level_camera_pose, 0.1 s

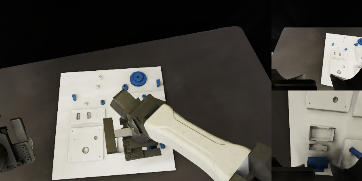R 44 707 183, -10 99 -1, -17 0 98, 74. L -292 544 121, -19 70 69, 97 2 25, 74. Camera 754, 0 89 45, 100 1 0
R511677296490599499483500598074 L427636280481570569597502525074

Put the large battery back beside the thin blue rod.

R511677296490600499483500598074
